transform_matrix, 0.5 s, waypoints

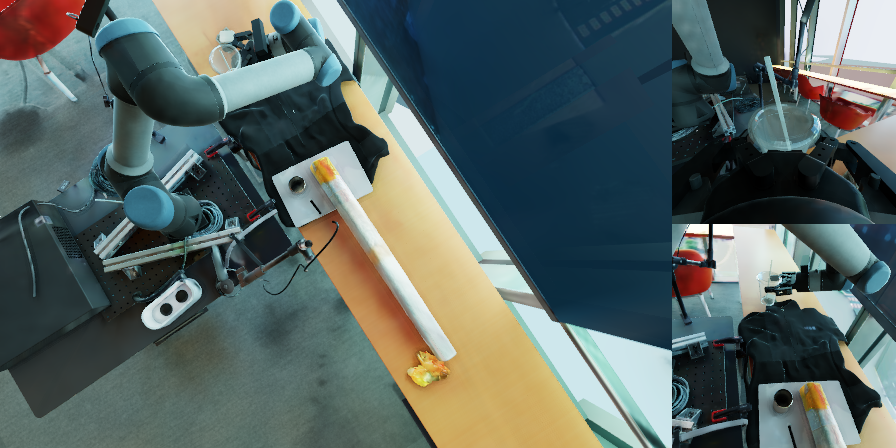R 397 278 229, -89 37 -28, 38 92 0, 85. Camera 367 -390 1302, 5 8 -100, 85 -53 0
matrix: -0.260 0.382 -0.887 0.397 0.105 0.924 0.368 0.278 0.960 0.003 -0.280 0.229; gripper: 0.085

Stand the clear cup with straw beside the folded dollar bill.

matrix: -0.140 0.723 -0.676 0.439 0.120 0.690 0.713 0.448 0.983 0.019 -0.183 0.231
